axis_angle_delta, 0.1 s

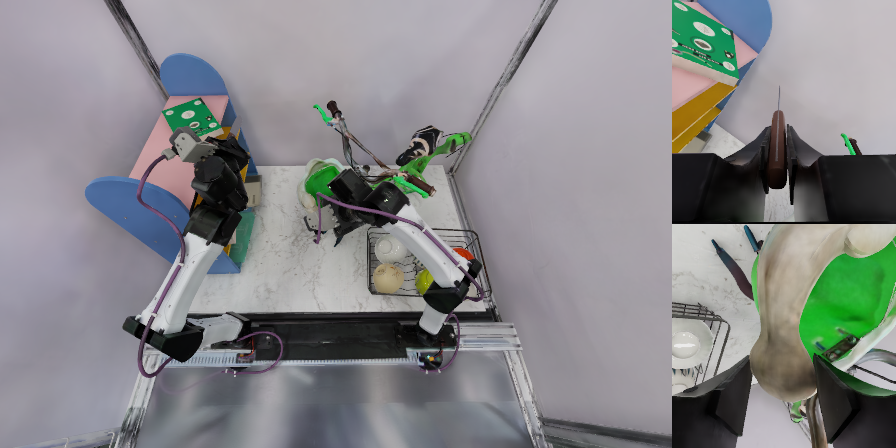R 303 -43 325, 47 33 -82, 73 38 57, 56. L 381 257 508, 92 37 11, 23 -76 61, 13. Camera -137 -7 960, 52 0 -85, -1 -100 0

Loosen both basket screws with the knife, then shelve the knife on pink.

right position: 0.0 0.0 0.0; rotation: -0.37 -0.80 0.47 0.1; gripper: 1.5
left position: 0.9 4.3 -0.5; rotation: 0.71 0.30 0.63 18.2; gripper: 0.0
